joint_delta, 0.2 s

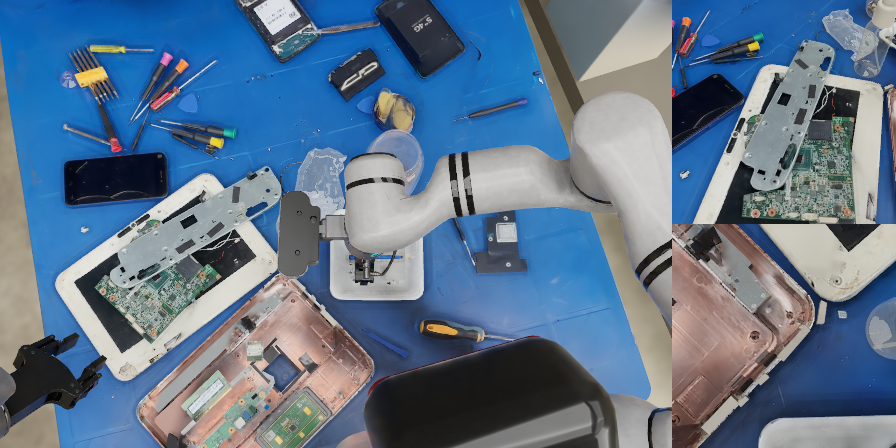R joints 80 106 -147 -69 -105 -75 183, 286 -14 22, 0 0 -100, 96 -28 0, 5. L joints 18 -54 94 93 62 61 -104, 247 357 129, 34 -47 -82, -80 -60 0, 40. Camera 129 70 959, 22 -6 -97, -28 -96 0

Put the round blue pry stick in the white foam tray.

R497508497511497506494495 L500500500500500500500499
